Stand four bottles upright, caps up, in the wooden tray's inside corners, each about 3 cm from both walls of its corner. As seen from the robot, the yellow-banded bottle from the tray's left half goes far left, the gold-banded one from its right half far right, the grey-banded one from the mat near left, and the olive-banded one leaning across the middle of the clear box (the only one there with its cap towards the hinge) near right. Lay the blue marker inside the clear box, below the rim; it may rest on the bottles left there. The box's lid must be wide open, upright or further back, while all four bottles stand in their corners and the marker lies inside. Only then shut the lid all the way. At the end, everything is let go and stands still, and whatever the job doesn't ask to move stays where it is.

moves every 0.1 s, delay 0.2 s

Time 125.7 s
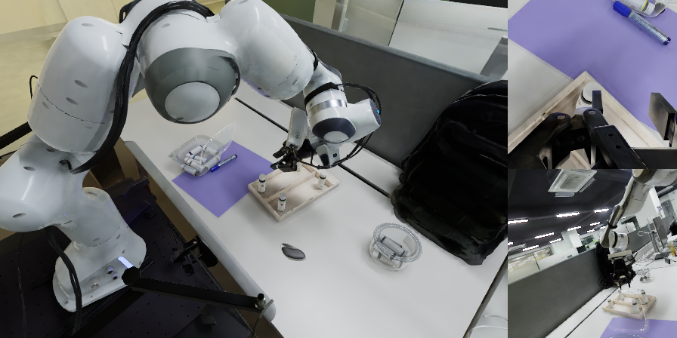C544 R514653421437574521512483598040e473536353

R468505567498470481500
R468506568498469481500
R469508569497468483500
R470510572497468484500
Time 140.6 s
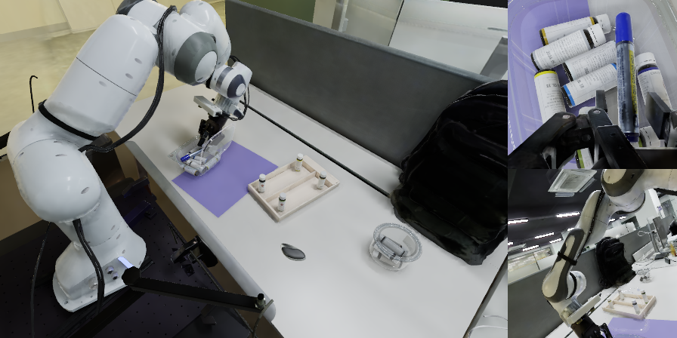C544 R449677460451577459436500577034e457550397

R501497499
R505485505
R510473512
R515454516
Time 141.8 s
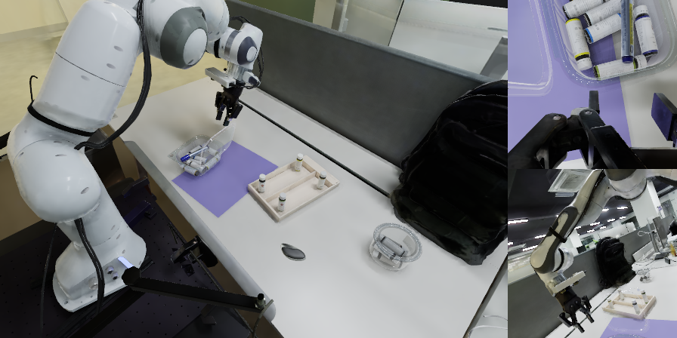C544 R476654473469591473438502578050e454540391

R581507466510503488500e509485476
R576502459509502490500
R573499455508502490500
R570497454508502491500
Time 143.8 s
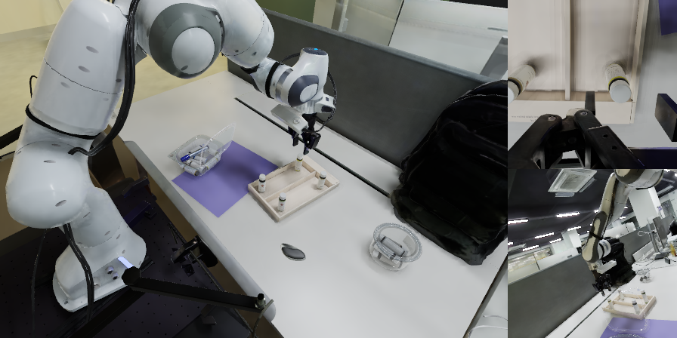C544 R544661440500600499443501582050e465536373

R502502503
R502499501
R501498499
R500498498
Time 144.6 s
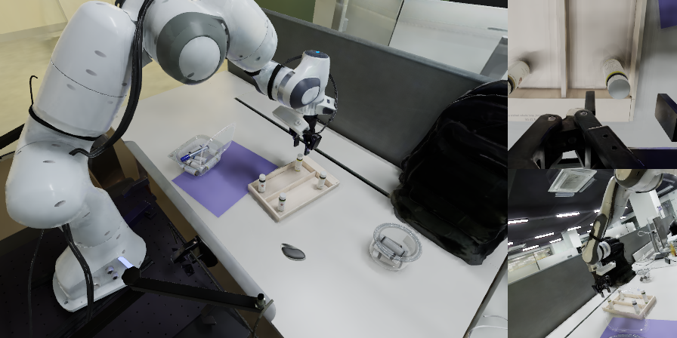C544 R545663441500600500443500582050e467538373

R497499498
R498499498
R498499498
R498499498
R498499498
R499499498
R499499499
hold
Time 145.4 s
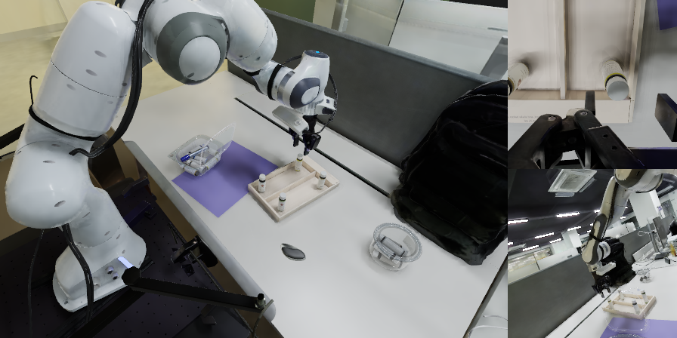C544 R545663441500600500443500582050e467538373

R502510500
R505522502
R505532502500500500488
R506539502501500499488
R509538504501500498490
R511533505
R510524504
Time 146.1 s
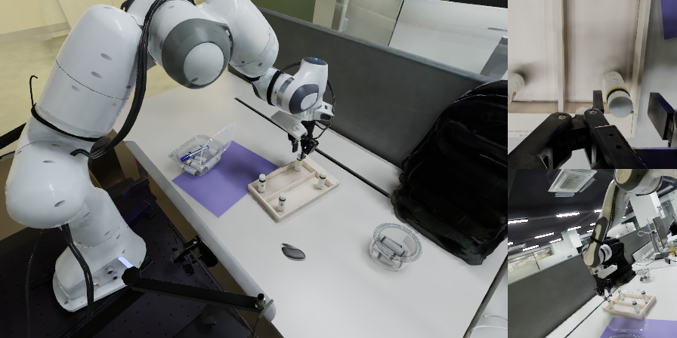C544 R543671440498600499443500582038e469541374

R508517503
R508511503
R508507504
R508506504
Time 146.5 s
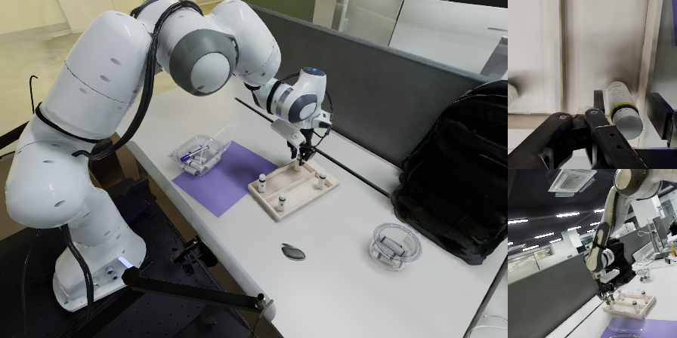C544 R543675440498600499443500582038e470544375

R508506504
R507506504
R507506504
R506506503
R504505502
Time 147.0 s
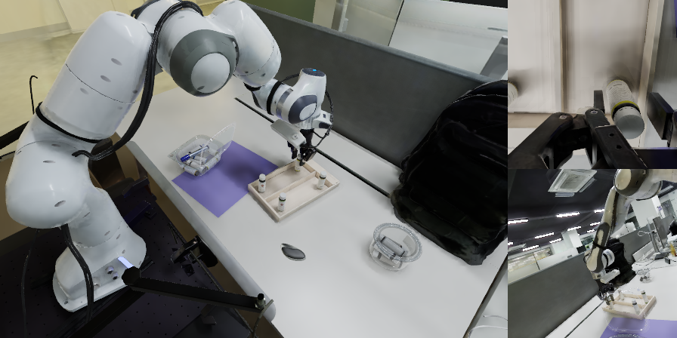C544 R544676440499600499443500582038e471544375

R503503502
R503501502
R502499501
R502499501
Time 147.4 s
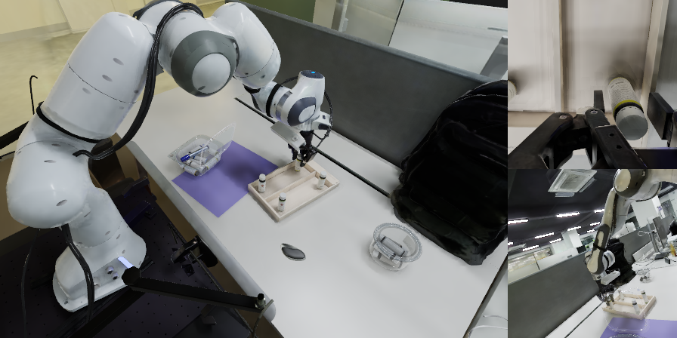C544 R545677440500600500443501582038e471545376

hold
hold
hold
hold
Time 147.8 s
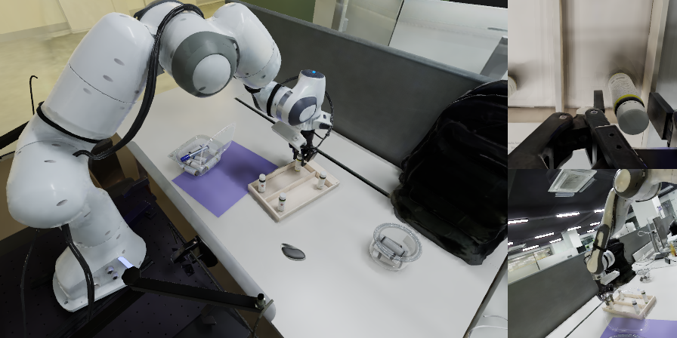C544 R545677441501600500443501582038e471545376

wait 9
R499499499500500501462
R499499500500500501462
R499499500501500501464
R499500500501500500474
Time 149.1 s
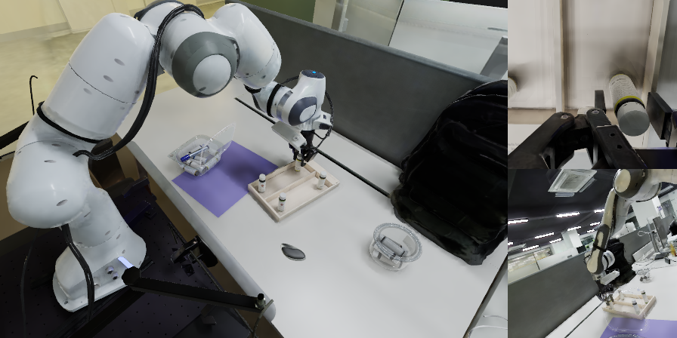C544 R545677440500600499443501582027e471545376

R499500500501500500477
R499500500501500500477
R499500500501500500477
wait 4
R499496501
R498493501
R500491499
R501489497
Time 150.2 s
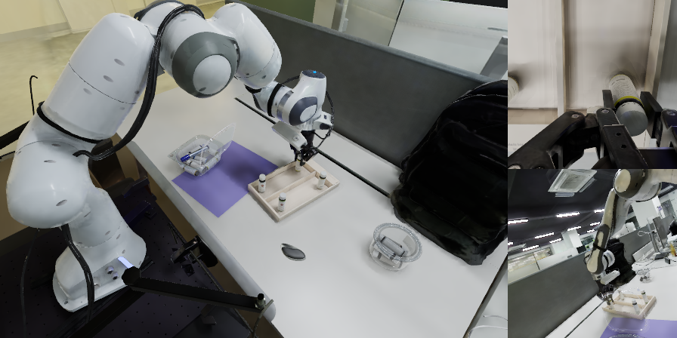C544 R545677440500600499443501582024e471545375

R502491495
R503492494
R501496495
R499499497
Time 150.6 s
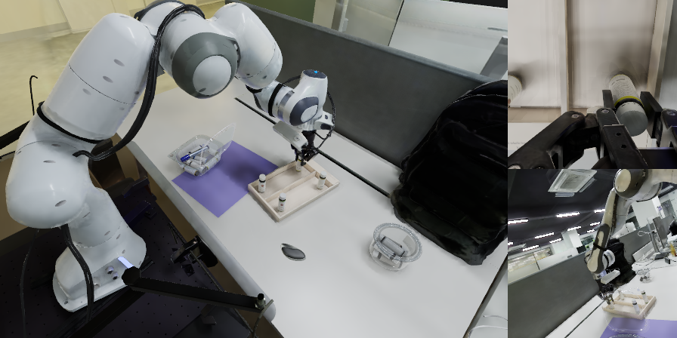C544 R546676439500600500444500583024e471545375

R498502500
R497504501
R498503502
R499502502
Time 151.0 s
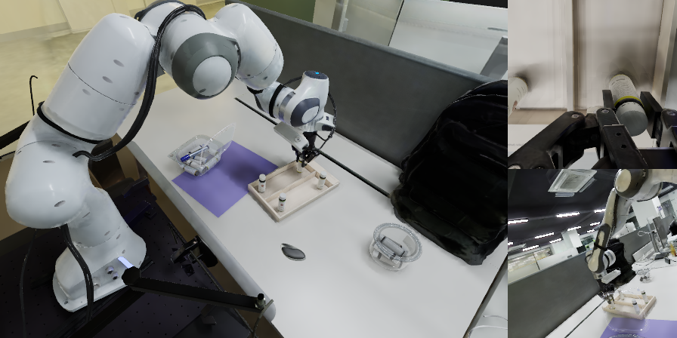C544 R546677438500600500444500583024e471545374

R499502502
R499501502
R499501502
R499501502
R499501502
R500501502
hold
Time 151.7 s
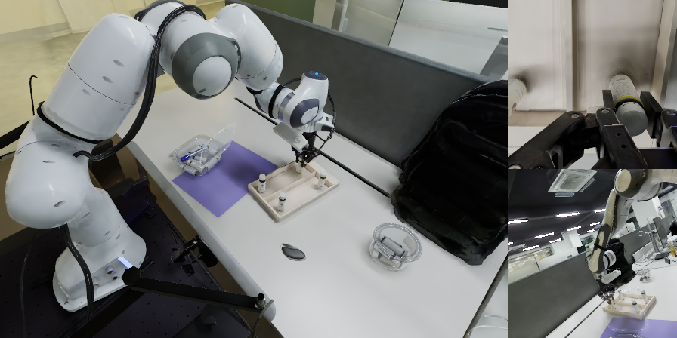C544 R546677438500600500443500583024e471545374

hold
hold
hold
hold
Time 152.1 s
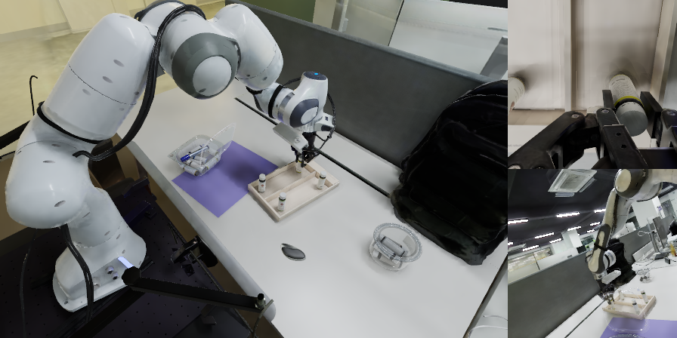C544 R546677439500600500443500582024e471545375

hold
hold
R501501499500500500525
R501501499500500500525
R501501499500500500525
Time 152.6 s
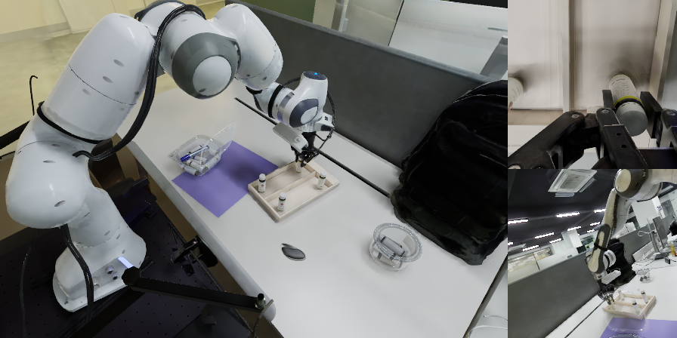C544 R546677439500600500443500582024e471545375

R501500499499500500517
R501499499499500500508
R502498499
R502498500
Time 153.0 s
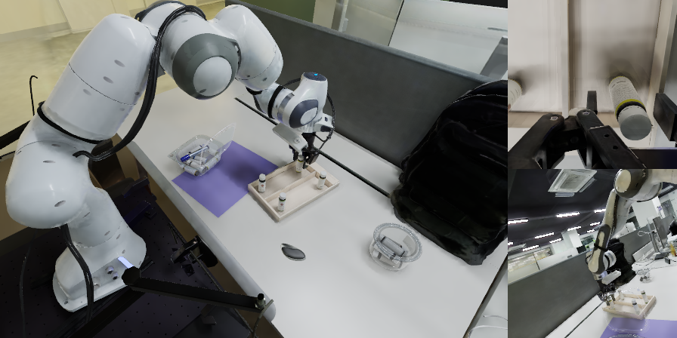C544 R546678439500600500443500582048e472545375

R502498500
hold
hold
hold
hold
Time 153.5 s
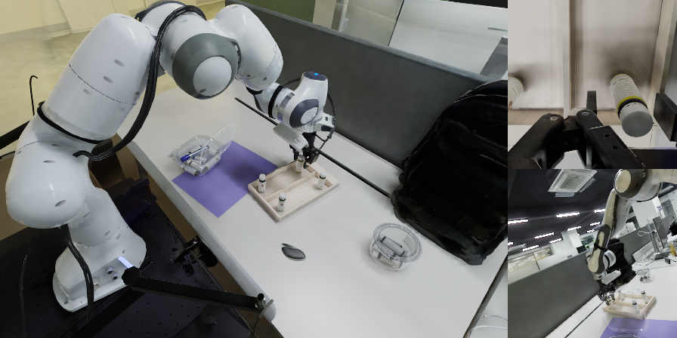C544 R546677439500600500443500582048e471545375

R499487498
R499474499
R496450498
R492429498500499500500
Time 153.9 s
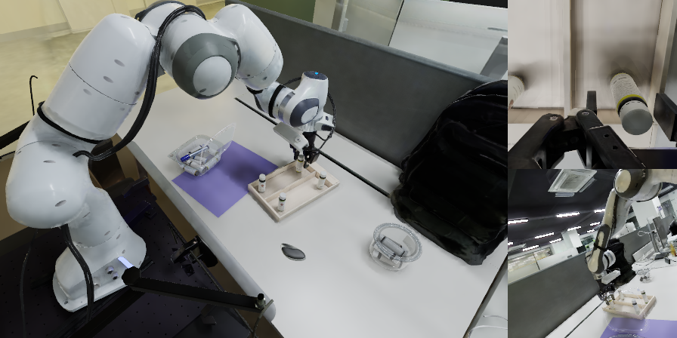C544 R547676439500600500443500582048e470544375

R464426491501495501460
R437430484501491501460
R413445474500488502460
R400457467499486501464
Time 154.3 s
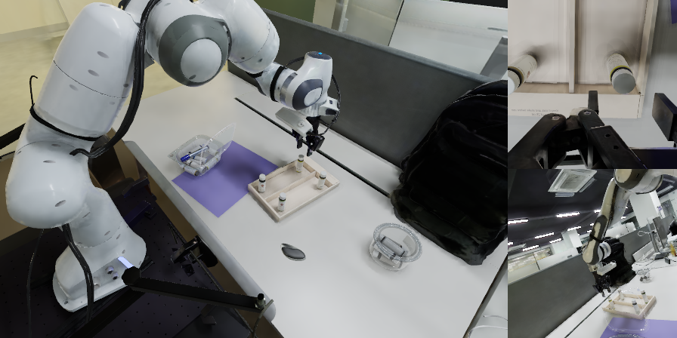C544 R545658441501600501440500580037e464535372

R397462463499486501473
R399463461500486499482
R403463459501486498491
R408462457501487497500
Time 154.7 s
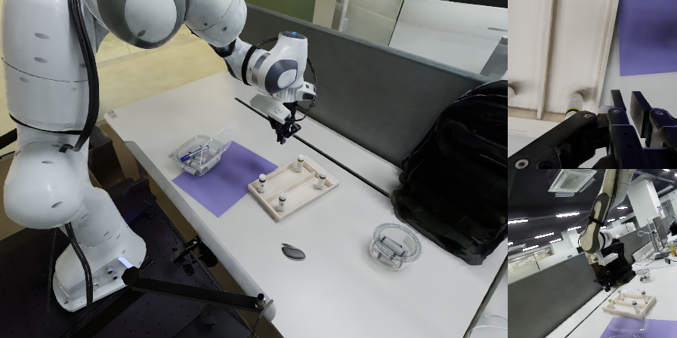C544 R518647436497600499430498571001e448519365

R419466459501489496500
R430470461500491495500
R447479471500494495500
R459487481500496496500
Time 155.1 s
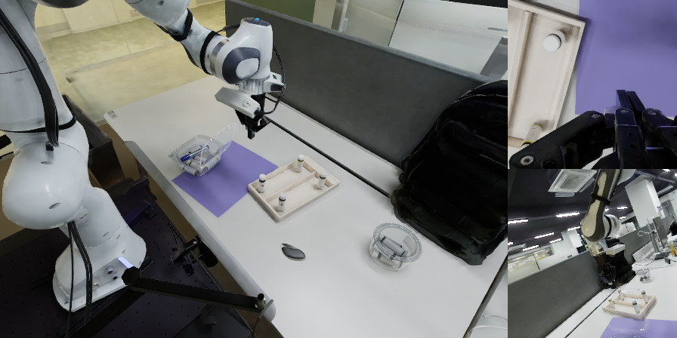C544 R494637430496600500421496562000e428508359

R474494487500498497500
R485499490
R493501490
R497502491
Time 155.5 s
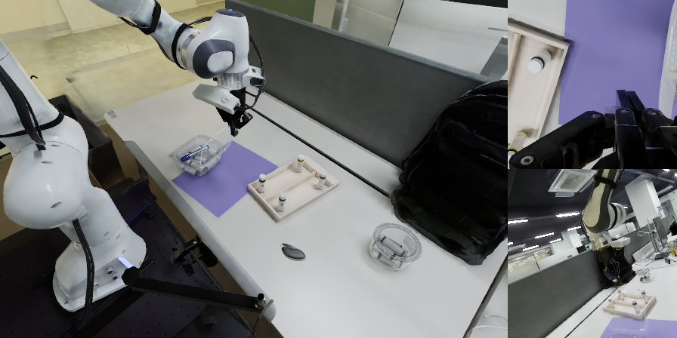C544 R485633427498600500419498559000e416505355

R497501492
R498501492
R498501493
R500500495
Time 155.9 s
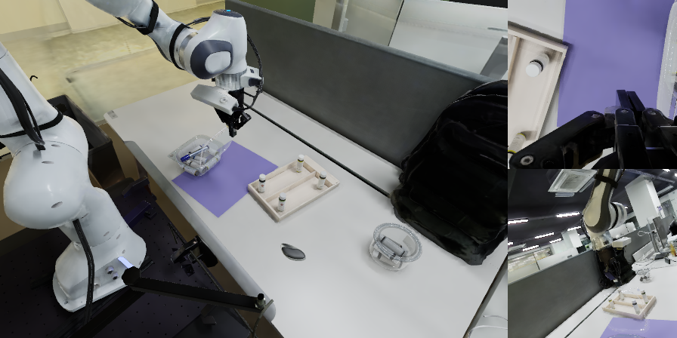C544 R484634426497600500419498559000e414505355

R500499497
hold
hold
hold
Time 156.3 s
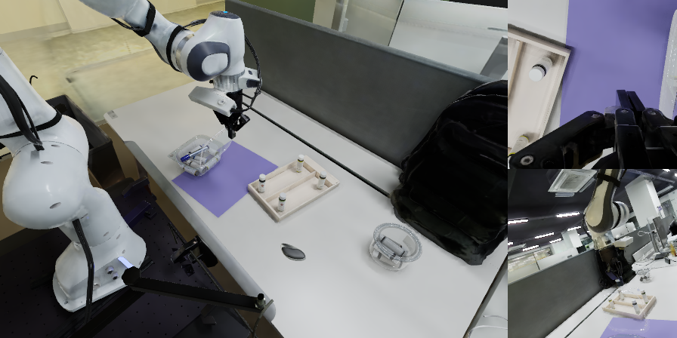C544 R484634425499600500419499559000e413505354

R501501502
R501501502
hold
hold
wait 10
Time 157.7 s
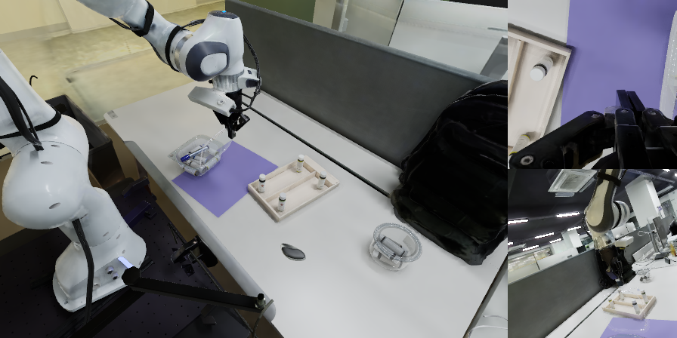C544 R484634425499600500419499559000e412505354

hold
hold
hold
hold
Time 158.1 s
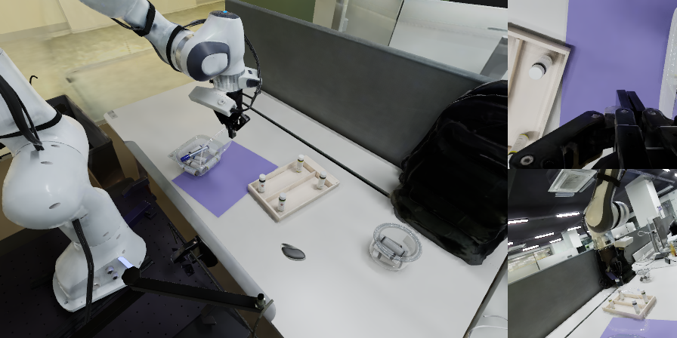C544 R484634426499600501419499559000e413505355

R490508505
R480517511499500499500
R465515522
R453511528
R446504533
R444499534
R442505536
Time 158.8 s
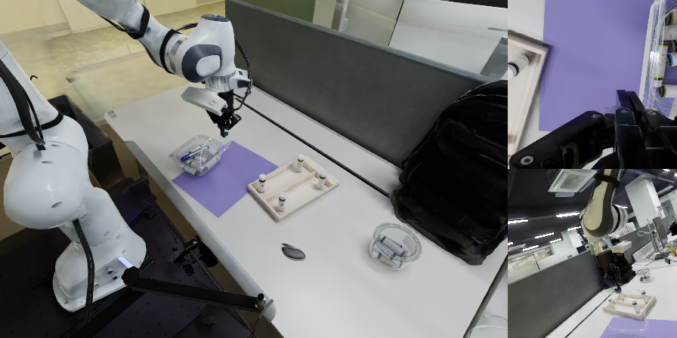C544 R473638434498600500418498558000e413505356

R441511538
R443525540
R445539541
R451554540
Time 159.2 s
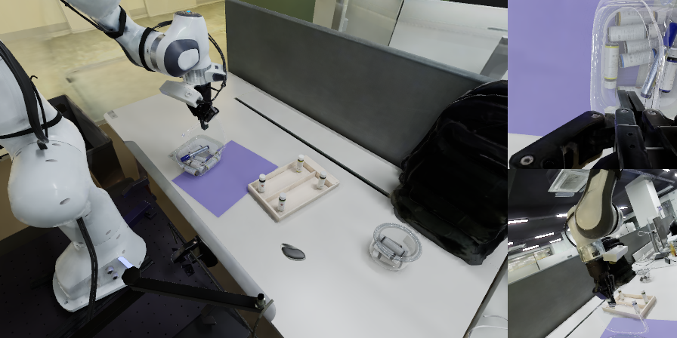C544 R454639446500600500418499558000e413506360

R456564539
R466567533500502502500
R474567527499502503500
R484562519499502502500
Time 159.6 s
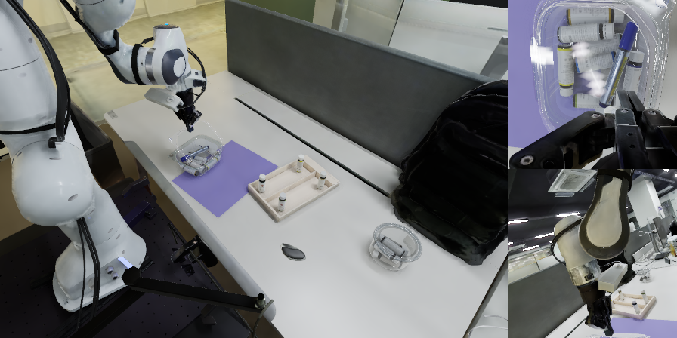C544 R440654456502600501418501557000e424511369

R490555514
R495538506
R498522499
R500496494
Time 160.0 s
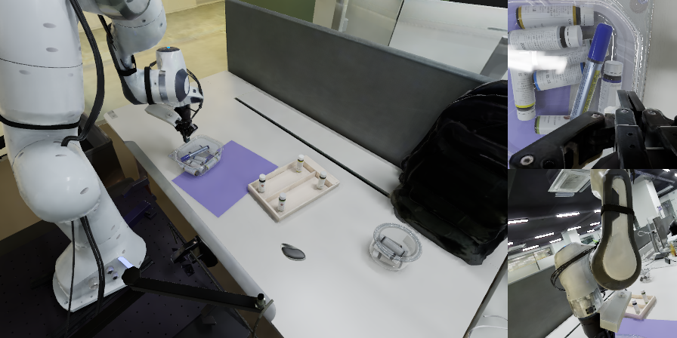C544 R435670461498600500419498558000e434518380

R501476490500501497500
R501453490499501497540
R501432489499501497540
R504416488498500496540
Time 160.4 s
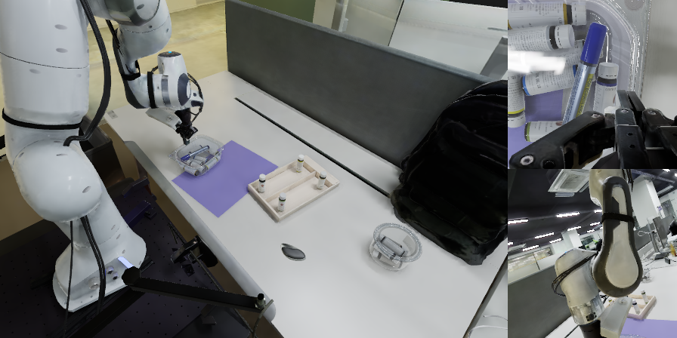C544 R434668463496600502420496559002e434518380

R505408486497499495540
R505432482497499494540
R504458481497499494540
R502482481497499496533
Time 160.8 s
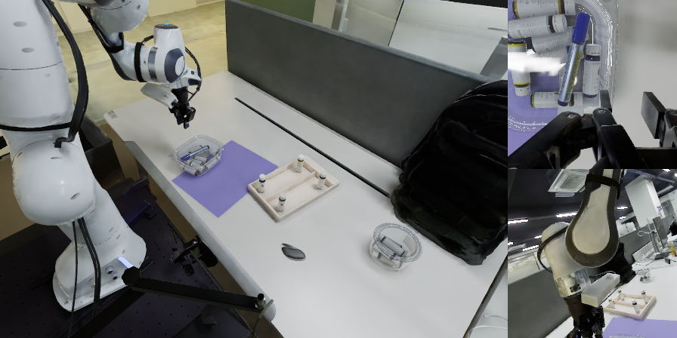C544 R434645465496600503420495560037e425511370

R501497481496499498525
R502501483496500499516
R502501485497500499508
R501499489
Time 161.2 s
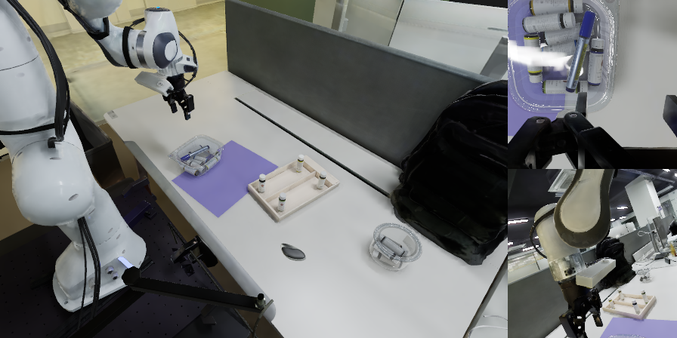C544 R435641463499600502419498559070e418508366

R500497493
R500496496
R500496498
R500498500
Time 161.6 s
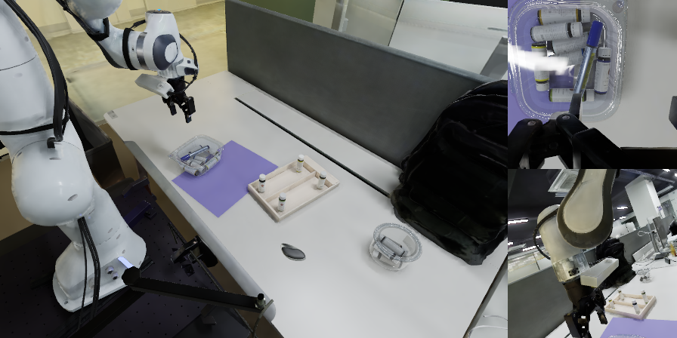C544 R435641460499600500419500559070e417508365

R499499501
hold
R499501501
R499501501
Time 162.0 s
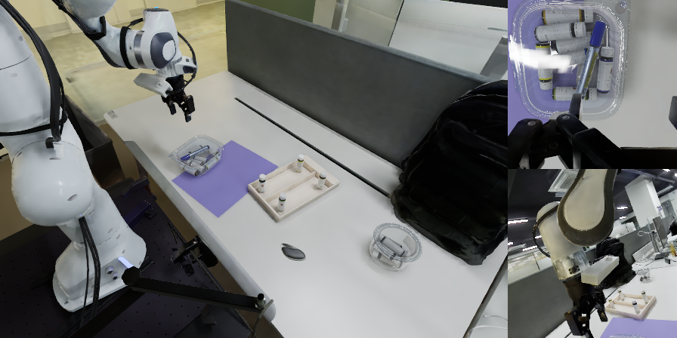C544 R435640460501600500419501559070e415507364

R499501501
R499501501
hold
hold
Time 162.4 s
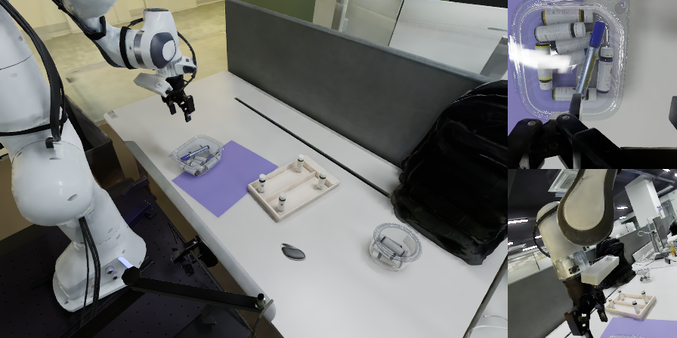C544 R435640460500600500419500559070e415507364

hold
hold
hold
hold
